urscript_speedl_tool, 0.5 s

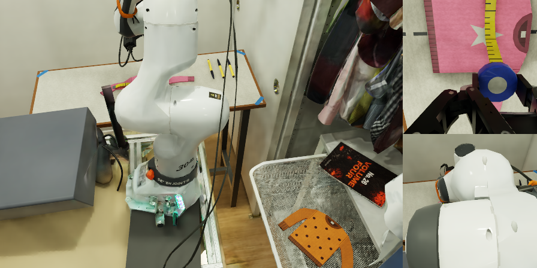R -174 879 1101, -1 100 -1, -14 1 99, 48. Camera 932, 0 76 65, 100 0 0

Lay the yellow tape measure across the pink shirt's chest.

speedl(in_tool([-0.074, 0.001, 0.072, 0.00, 0.00, 0.00]), a=5)
rq_move(231)
